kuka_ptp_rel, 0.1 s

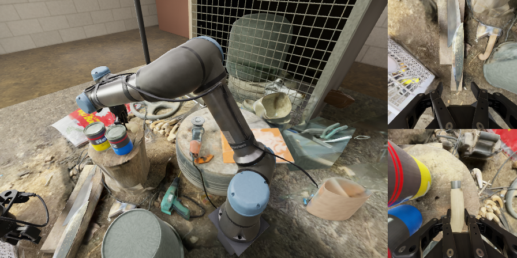R joints -64 -125 -78 -70 87 -31, 685 -167 294, -2 -7 -100, 83 -56 2, 36. L joints -73 -91 -138 -44 91 51, 375 309 232, -5 -3 -100, -56 -83 5, 74. Camera -135 -40 919, 61 -43 -66, -59 -81 -1

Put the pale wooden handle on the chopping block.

R: GRIP(55.5)
L: GRIP(74.1)
